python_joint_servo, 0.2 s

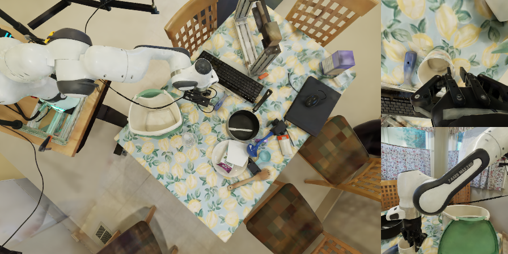R joints 13 60 13 -70 -14 129 -59, 689 283 88, -1 1 -100, -100 0 1, 24. Camera 760 -58 1086, -5 14 -99, 94 33 0
arm.servo_j([0.232, 1.051, 0.220, -1.229, -0.243, 2.251, -1.030])
arm.gripper.move(0.024)

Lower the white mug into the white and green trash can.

arm.servo_j([0.240, 1.081, 0.215, -1.181, -0.251, 2.242, -1.037])
arm.gripper.move(0.000)
